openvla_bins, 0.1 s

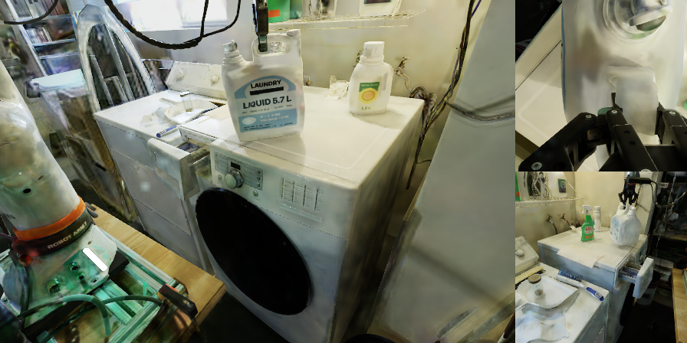R 13 -336 668, 10 83 55, -8 -54 84, 29. Camera 413, -8 -84 -53

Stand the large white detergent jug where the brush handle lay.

140 130 127 127 128 129 0
